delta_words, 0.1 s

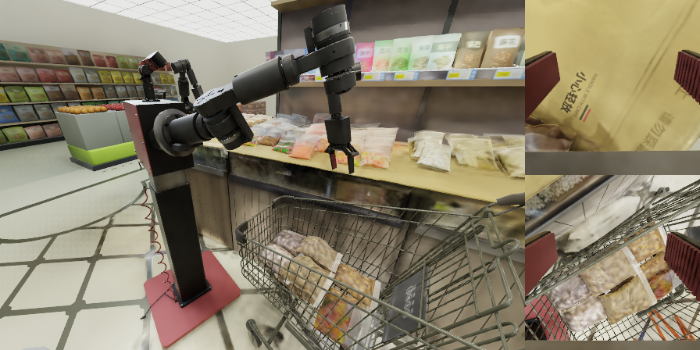R 334 321 771, 24 97 -6, 42 -16 -89, 83. L -398 209 1510, 24 96 16, -4 17 -98, 86. Camera 360, 0 40 91, 100 0 0

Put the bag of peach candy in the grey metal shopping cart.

R left 47 up 43 away 144 tipaway 5 ccw 18 open 2 L right 0
